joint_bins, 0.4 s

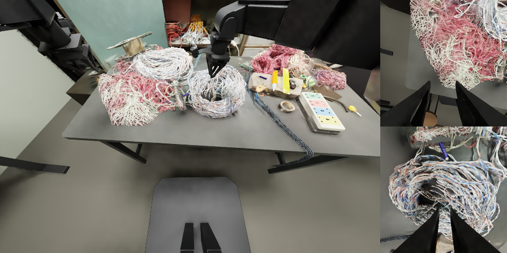R joints -90 14 99 -49 -82 63 70, 666 -72 106, -2 10 -100, 99 15 0, 20. L joints 108 -59 -112 91 105 41 -71, 599 395 178, 17 2 -99, 19 -98 1, 49. Torso joints 140. Base. Camera 219 27 396, 51 1 -86, -1 -100 -1

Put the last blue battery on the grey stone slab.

128 99 129 141 143 151 124 54 128 128 128 128 128 128 128 127 128 128 128 128
